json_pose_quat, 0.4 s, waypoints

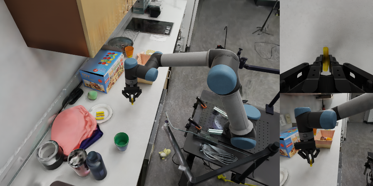R 648 266 258, -5 7 -100, 77 64 0, 12. Camera 141 890 1188, 39 -55 -73, -81 -58 0
{"arm": {"position": [0.648, 0.266, 0.258], "rotation": [0.039, -0.425, -0.904, -0.020], "gripper": 0.012}}

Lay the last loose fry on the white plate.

{"arm": {"position": [0.708, 0.314, 0.259], "rotation": [0.020, -0.639, -0.769, -0.029], "gripper": 0.000}}
